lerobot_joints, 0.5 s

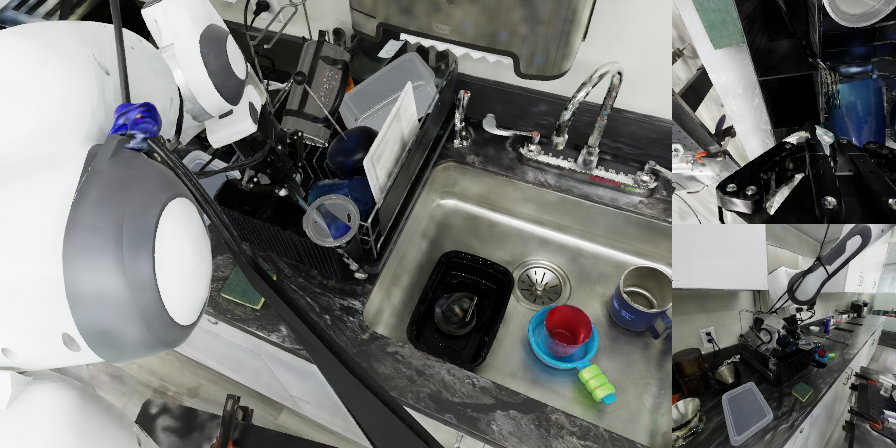R joints 8 10 9 -121 -19 116 137, 503 85 339, -13 -31 -94, 93 -36 -1, 10. Camera 50 -221 1046, 48 26 -83, 27 -95 -14
{"j1.pos": 7.6, "j2.pos": 9.7, "j3.pos": 9.0, "j4.pos": -120.5, "j5.pos": -18.8, "j6.pos": 115.6, "j7.pos": 136.9, "grip.pos": 11}

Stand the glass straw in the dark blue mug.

{"j1.pos": 7.3, "j2.pos": 10.4, "j3.pos": 9.4, "j4.pos": -119.9, "j5.pos": -19.6, "j6.pos": 116.0, "j7.pos": 137.4, "grip.pos": 0}
